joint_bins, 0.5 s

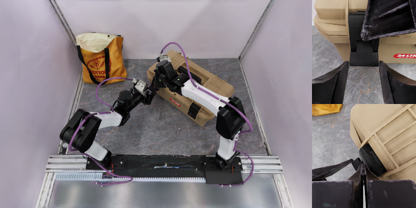R joints 42 107 92 -24 10 29, 390 41 197, 68 41 -61, 27 -91 -30, 0. L joints -28 89 31 52 12 2, 363 69 155, 76 -64 -9, -65 -76 0, 50. Camera -166 9 954, 49 3 -87, 1 -100 -3

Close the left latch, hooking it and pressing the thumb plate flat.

126 128 126 129 127 127 0 127 121 150 89 130 130 135
